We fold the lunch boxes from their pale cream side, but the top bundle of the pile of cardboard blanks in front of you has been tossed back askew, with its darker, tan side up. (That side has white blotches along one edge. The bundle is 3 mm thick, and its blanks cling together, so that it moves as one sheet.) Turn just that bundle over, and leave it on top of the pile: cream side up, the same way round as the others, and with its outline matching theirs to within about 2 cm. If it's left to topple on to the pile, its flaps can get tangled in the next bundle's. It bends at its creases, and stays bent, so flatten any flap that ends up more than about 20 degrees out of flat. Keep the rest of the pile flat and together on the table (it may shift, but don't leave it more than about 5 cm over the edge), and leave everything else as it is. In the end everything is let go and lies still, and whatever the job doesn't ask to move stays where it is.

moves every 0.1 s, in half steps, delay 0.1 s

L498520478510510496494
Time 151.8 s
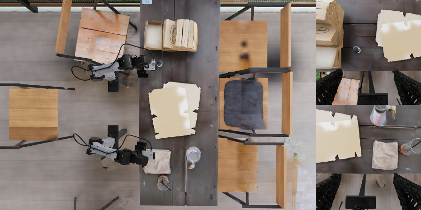C591 R479930174547588501501501400094 L481929307547588497499498400094

L497542458518522492494
L497536458518522492500
L501524458522524482494
L511520460526526476494
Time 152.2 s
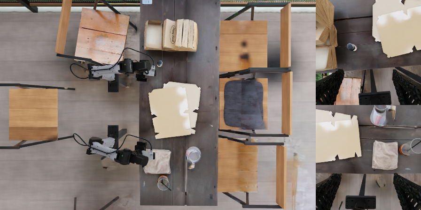C591 R479930174547588501501501400094 L479937301543590497489502401088

L507522464522522480500
L511522462524524478494
L515524460526526476494
L511520466522522478500
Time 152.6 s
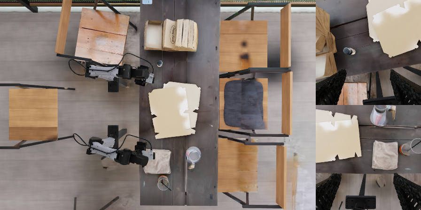C591 R479930174547588501501501400094 L478945294547588500475513404079

L511520462524524478494
L515522460526524474494
L511518462522522478500
L511520462522522478494
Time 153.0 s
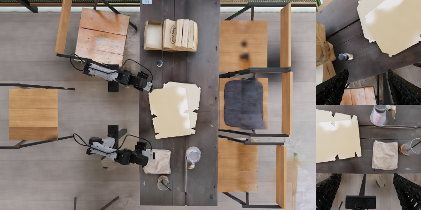C591 R479930174547588501501501400094 L477953286551586503461526411073

L515522460524524474494
L513516464520522478500
L513520460520522478494
L517520456522524474494
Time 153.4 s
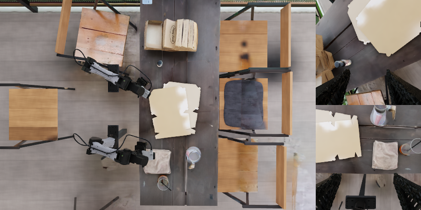C591 R479930174547588501501501400094 L477960279555583505451537421066

L513518460518522478500
L511524456520524480494
L515524452522524476494
L513522456518522480500
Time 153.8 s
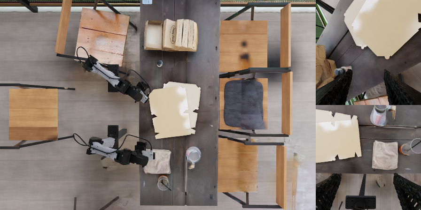C591 R479930174547588501501501400094 L476966272561579505444548432058

L511532454522522482494
L515532452522524480494
L513526456518522482500
L511532452520524482494
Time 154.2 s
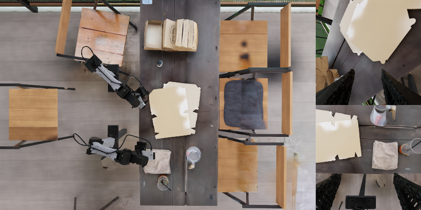C591 R479930174547588501501501400094 L475973265565576504437557447051

L515530446522524478494
L511526452518522482500
L509532452520524482494
L511530448520526478494
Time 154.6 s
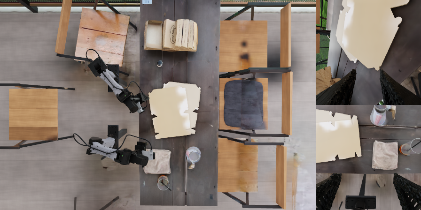C591 R479930174547588501501501400094 L475981257568573504433564463044

L511524454516522482500
L509528452518522482493
L511520454516520480493
L507526452516522482500
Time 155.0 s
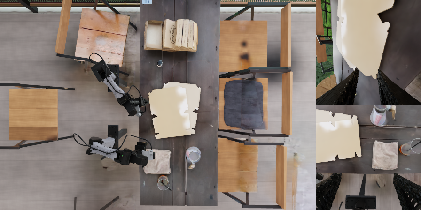C591 R479930174547588501501501400094 L475987251572569501433571478035

L507516466512516486500
L508508472510512486494
L508506472508512486494
L504510474510512488500
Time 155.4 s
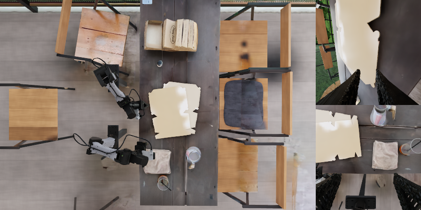C591 R479930174547588501501501400094 L475992246575567499434574489029

L504510478510510490500
L504508482508508490500
L502508484508508490500
L502506484506508490500
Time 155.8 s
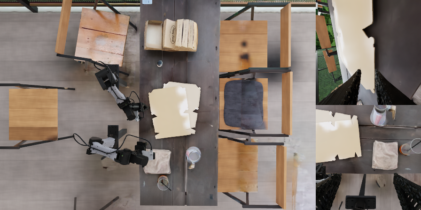C591 R479930174547588501501501400094 L475994242576565498435576496028

L500508484508508492500
L502506488506506492500
L502502492504504494500
L502498496502502494500
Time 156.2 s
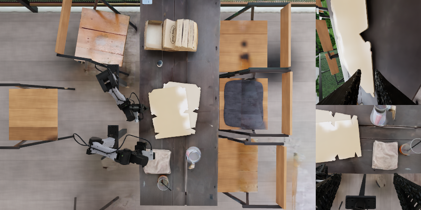C591 R479930174547588501501501400094 L475996240577564497436577500028

L500498498502502494500
L500498500502500494500
L500498500504500494500
hold
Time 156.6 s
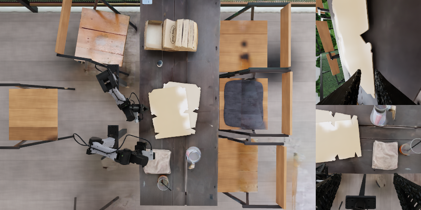C591 R479930174547588501501501400094 L475996240578563496437578501028

hold
hold
hold
hold
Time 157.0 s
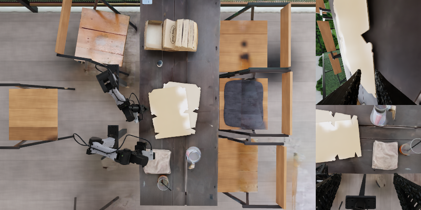C591 R479930174547588501501501400094 L475995240579562497438579502028

hold
L498520508504500504500
L496536514510500508500
L504546514514496508500
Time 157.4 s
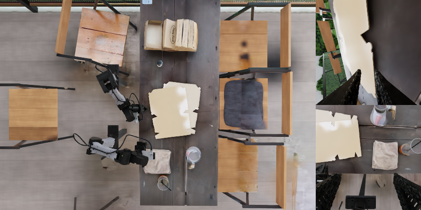C591 R479930174547588501501501400094 L475996240579562497438579502028

L512544512514494508500
L530528508508490506500
L546508501500486502500
L550508507498484504500
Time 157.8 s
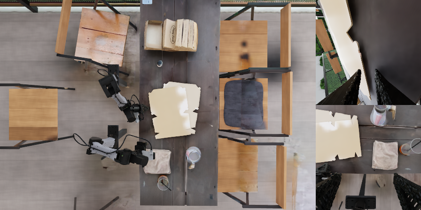C591 R479930174547588501501501400094 L476999242577563504436577507028

L548506509498484506500
L536498509496488504500
L526488506492492504500
L520472504488494500500
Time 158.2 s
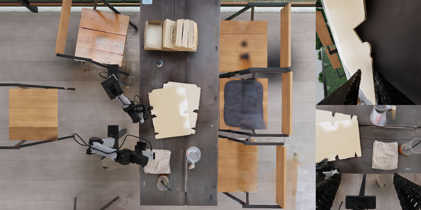C591 R479930174547588501501501400094 L483999243578562509437578502027

L522456502484494498500
L526440500480494494500
L530428500476492492500
L526442500480494494500
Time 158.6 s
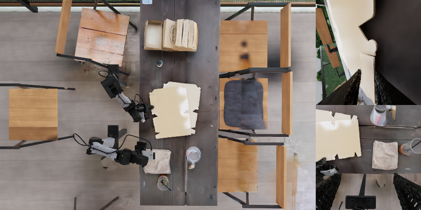C591 R479930174547588501501501400094 L485999244578562509438579498027

L522460498486494496500
L516484496494496502500
L516496496
L516502496498496504500
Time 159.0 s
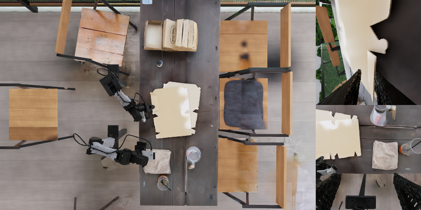C591 R479930174547588501501501400094 L486997244579560508440580494027

L516504496498496504500
L520504494498496504500
L524502496498494504500
L528502498498494504500
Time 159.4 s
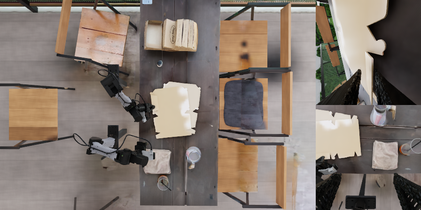C591 R479930174547588501501501400094 L487998244579561510439579495027

L524502498498494504500
L522502500498494504500
L520500500496496504500
L518498500496496504500
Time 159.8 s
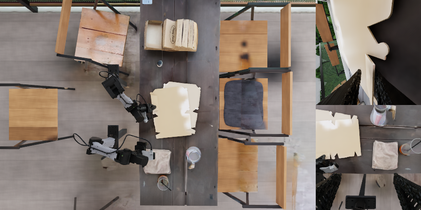C591 R479930174547588501501501400094 L489999244578562512439579495027

L516496500496496504500
L514496496
L512496496
L512496496
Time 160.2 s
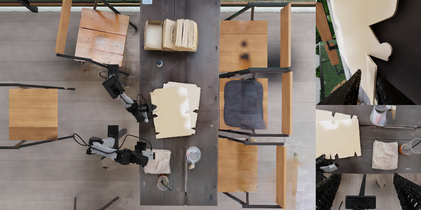C591 R479930174547588501501501400094 L490999244578561512439579494027

L510496498
L508498498
hold
hold
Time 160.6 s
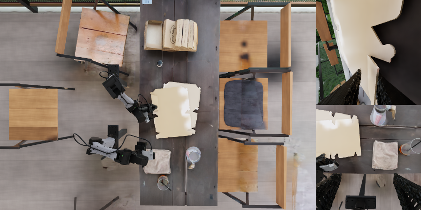C591 R479930174547588501501501400094 L491999244577563512438578493027

hold
hold
hold
L500500500498500498472
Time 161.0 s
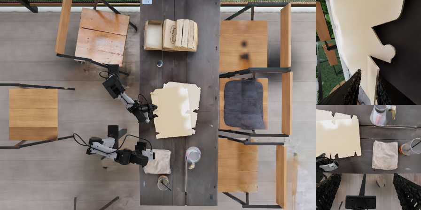C591 R479930174547588501501501400094 L491999244577563512437577493027

L500500500500500498472
L500498500500500498490
hold
L500476508500504504500
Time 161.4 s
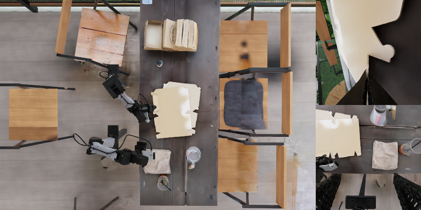C591 R479930174547588501501501400094 L491999244577563512437578492003

L500450514500506508500
L498406526498510516497
L497366534498514520497
L497362532498514516497
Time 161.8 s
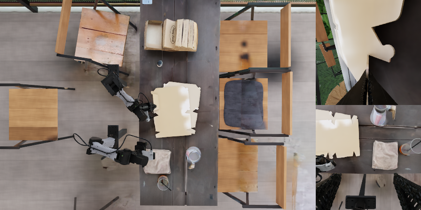C591 R479930174547588501501501400094 L491994246573568510433574493003

L496382528500514514497
L488414524504514516497
L484426524504514518497
L486396528502516520497
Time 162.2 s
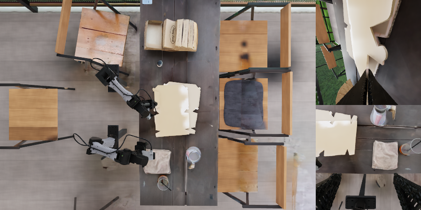C591 R479930174547588501501501400094 L493977250568573507427569495003

L487364534498518520497
L487348536498520520497
L479354538498522522497
L471380534502524526497
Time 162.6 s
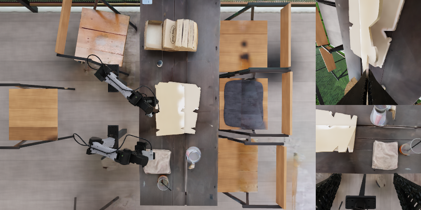C591 R479930174547588501501501400094 L495958255562578503422562498003

L467402531502524530497
L470428522504522530497
L474452516504522530497
L474474510504520526497
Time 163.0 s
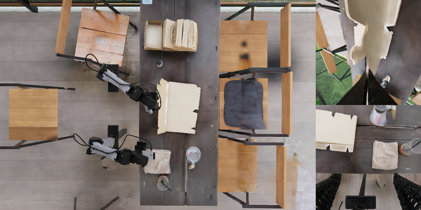C591 R479930174547588501501501400094 L495940260554584499416554503003

L476478506502516520497
L478484502500512512497
L484486496498510506497
L488490496498508502497
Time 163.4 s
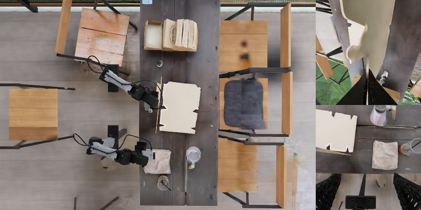C591 R479930174547588501501501400094 L494938261546589499411546508003

L492488494496508500497
L494488494496506500497
L496486494494506498497
L496488494496504498497
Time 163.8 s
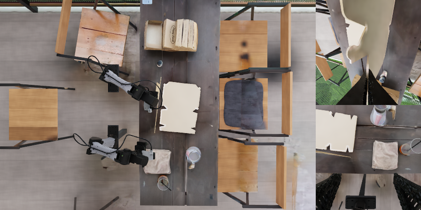C591 R479930174547588501501501400094 L493938261544590499411544509003

L498490496
L498490498
L498492498
L498494500
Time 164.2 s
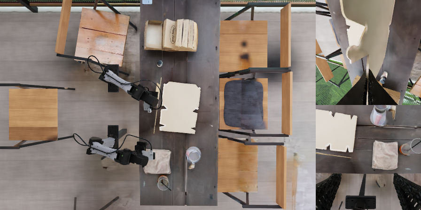C591 R479930174547588501501501400094 L493938261544590497411544510003

L498494500
L498494500
L498494500
L498496500
L498496500
L498496500
L498496502
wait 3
L508514500
L520530498500496500497
L544532495
L568532493
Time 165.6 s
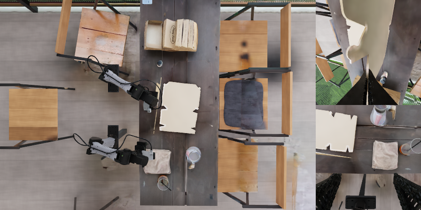C591 R479930174547588501501501400094 L493937261545589497411545510003

L596532488500498498497
L614532480
L608530478
R514522514502504504500 L604532478
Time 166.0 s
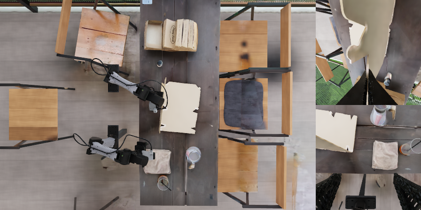C591 R479930174547588501501501400094 L503940261544590499411544509003

R526544530504508508500 L602538480496502496497
R537562541506512512500 L604546480
R547566543504516512500 L606558480
R551564537502522510500 L604570480
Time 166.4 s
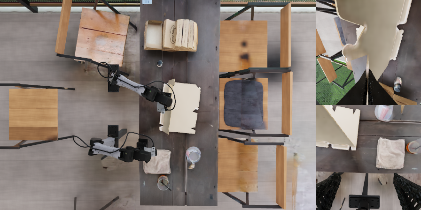C591 R481937179541591504501504400094 L516941259547588498412547509003

R551560535502524508500 L600578480
R551560535502524506500 L592588481
R551562535502524506500 L588598483498500506497
R551562537502524508500 L582604483498500508497
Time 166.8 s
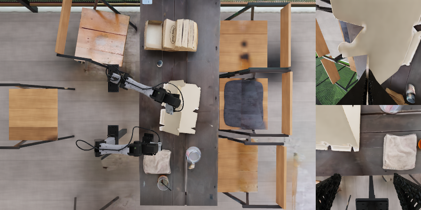C591 R487948187534594503494505400094 L530945257551586498414551509003

R551564539502524508500 L576614485498500510497
R551566541504524508500 L570624487498500512497
R547566541504522508500 L564628487498500514497
R545566541502522510500 L558634489498500514497
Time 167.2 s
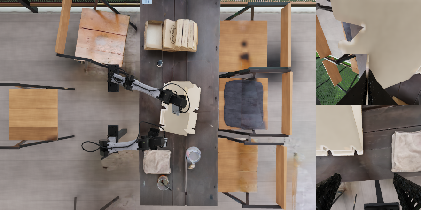C591 R494958194528596503486507401094 L541954256553585497415553509003

R545568543502520510500 L556632489498500512497
R545566543502520510500 L554630491498500510497
R547562543502520510500 L550628491498500508497
R551558545504520508500 L546630493498500508497
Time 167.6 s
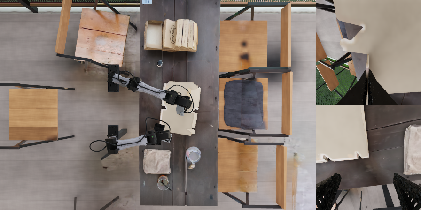C591 R500971200519598502478507403094 L547966255551586497414551509003

R553552547504520506500 L540628493498500506497
R553552551506520506500 L534630495498500506497
R551552553506518506500 L528632496498500506497
R547550553506518508500 L524630496498500508497
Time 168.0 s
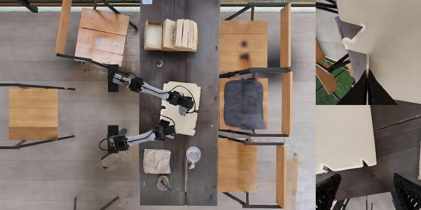C591 R506981206513599502470506405094 L552975254552586497415552510003

R533534543506514506500 L518614498498498508497
R527528538506512506500 L512602498498498508497
R521522534506510504500 L508594500498498508497
R521524534506510506500 L506590502498498508497
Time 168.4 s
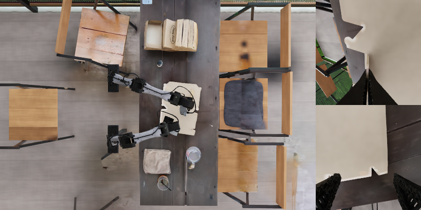C591 R512988211510600502464506407094 L554982254552585497415552510003

R515526532506508506500 L504588502498498508497
R514522530504506506500 L504586502498498508497
R510516526504506506500 L502582502498498508497
R510512524504506504500 L502578502498498508497
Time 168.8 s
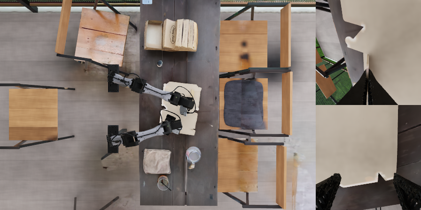C591 R515992214508600504461506408094 L554985253552585497415552510003

R508514524504504506500 L502578504498498510497
R508516522504504506500 L502576504498498510497
R508516522502504506500 L500578504498498510497
R502512520502504506500 L500578504498498510497
